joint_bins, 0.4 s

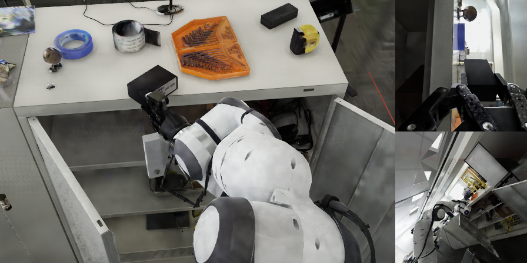R joints -11 40 39 -102 126 139 -75, 704 403 44, 55 83 -3, 2 2 100, 43. Camera -28 6 855, 63 22 -75, 34 -94 0

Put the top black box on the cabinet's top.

133 137 126 137 127 129 126 9
